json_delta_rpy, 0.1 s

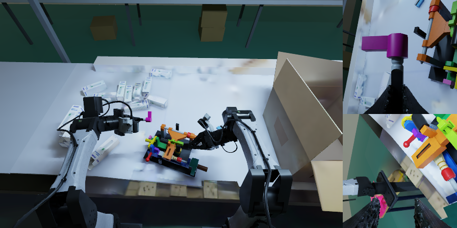R 294 -77 232, -8 85 -52, 38 -46 -80, 35. L 384 159 280, 52 -70 -48, -69 -2 -72, 11. Camera -53 -8 872, 62 3 -78, 4 -100 -1

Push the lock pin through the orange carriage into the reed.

{"right": {"grip": 0.37}, "left": {"position": {"x": -7.7, "y": -12.3, "z": -1.8}, "rotation": {"roll": -0.6, "pitch": 0.2, "yaw": -2.8}, "grip": 0.00}}
